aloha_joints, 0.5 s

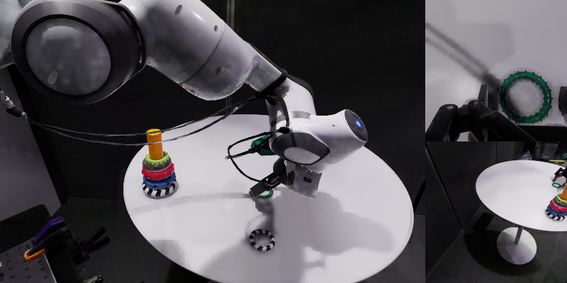R joints -25 59 2 -71 34 111 54, 674 -160 17, 3 59 -81, 100 -8 -2, 82. Camera 178 -483 491, 60 64 -48, 73 -69 -1
[-0.443, 1.031, 0.041, -1.241, 0.600, 1.943, 0.939, 0.94]

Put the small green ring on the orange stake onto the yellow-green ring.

[-0.436, 1.023, 0.041, -1.264, 0.603, 1.984, 0.924, 0.89]
